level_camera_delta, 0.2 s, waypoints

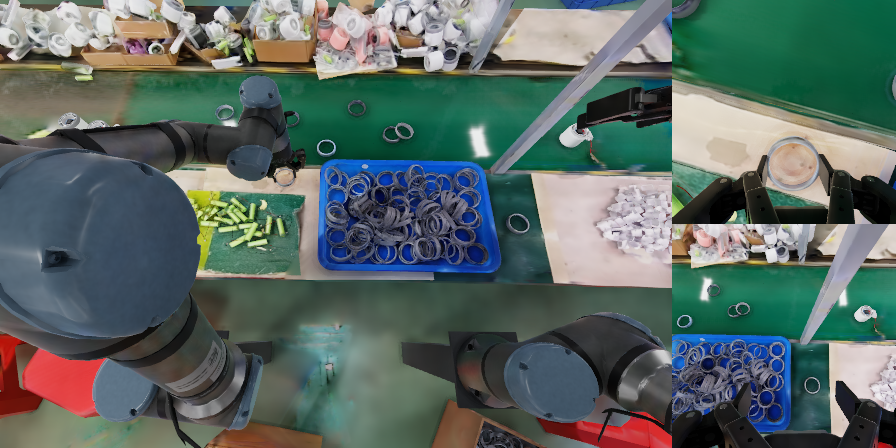R 414 349 305, 0 90 44, 100 -1 2, 88. L -149 731 438, -1 100 0, 97 1 26, 56. Camera 756, 0 93 37, 100 0 0

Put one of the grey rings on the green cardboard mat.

L500507499500500500460
